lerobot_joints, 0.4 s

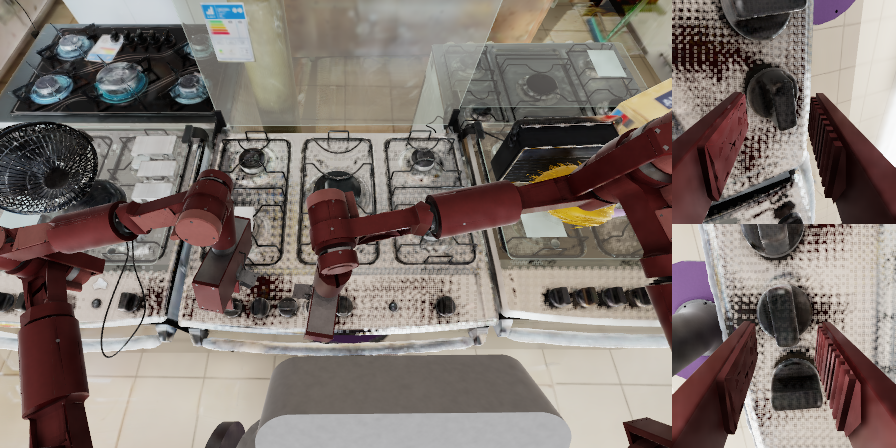R joints 30 100 -1 -91 97 81 19, 284 72 65, 7 13 -99, 99 -16 5, 30. L joints -15 63 -15 -113 -111 113 9, 300 256 68, -29 15 -95, -94 15 31, 32. Camera 113 37 756, 46 0 -89, -1 -100 0
{"right_j1.pos": 30.0, "right_j2.pos": 99.7, "right_j3.pos": -0.6, "right_j4.pos": -90.8, "right_j5.pos": 96.8, "right_j6.pos": 80.6, "right_j7.pos": 19.5, "right_grip.pos": 33, "left_j1.pos": -14.7, "left_j2.pos": 62.5, "left_j3.pos": -14.6, "left_j4.pos": -112.6, "left_j5.pos": -110.5, "left_j6.pos": 112.7, "left_j7.pos": 9.1, "left_grip.pos": 35}

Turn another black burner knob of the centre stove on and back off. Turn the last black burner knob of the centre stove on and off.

{"right_j1.pos": 32.2, "right_j2.pos": 94.9, "right_j3.pos": -2.3, "right_j4.pos": -95.9, "right_j5.pos": 98.9, "right_j6.pos": 78.4, "right_j7.pos": 66.2, "right_grip.pos": 34, "left_j1.pos": -11.3, "left_j2.pos": 69.5, "left_j3.pos": -19.0, "left_j4.pos": -112.7, "left_j5.pos": -106.5, "left_j6.pos": 115.9, "left_j7.pos": 48.5, "left_grip.pos": 33}
